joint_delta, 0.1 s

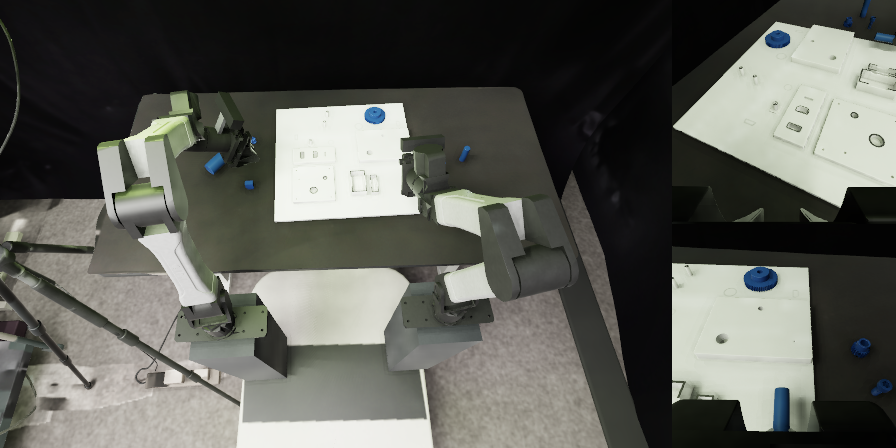R joints 10 77 24 17 6 4, 328 -208 42, 82 4 -57, 5 -100 0, 11. L joints 6 107 71 -28 51 60, 412 188 77, 36 -74 -56, -91 -42 -3, 31. Camera -192 2 830, 46 -2 -89, -6 -100 -1

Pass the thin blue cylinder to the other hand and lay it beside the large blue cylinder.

R506473545428450465489 L439549542430517566499
